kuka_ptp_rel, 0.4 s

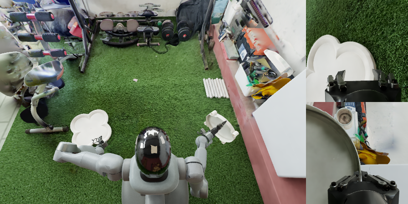R joints -75 74 45 96 -67 -41 9, 432 -620 377, 61 -79 4, -1 4 100, 5. L joints 0 -13 106 -93 -48 2 -35, 333 516 116, 63 17 -76, -54 -60 -58, 65. Camera -93 -9 1641, 49 2 -87, 2 -100 -1

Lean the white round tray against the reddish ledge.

R: PTP_REL {A1 3.91, A2 5.45, A3 13.55, A4 -0.08, A5 -7.91, A6 0.36, A7 -10.42}
R: GRIP(0.4)
L: PTP_REL {A1 16.03, A2 -10.49, A3 3.81, A4 19.23, A5 4.63, A6 -7.52, A7 -20.62}
L: GRIP(65.4)
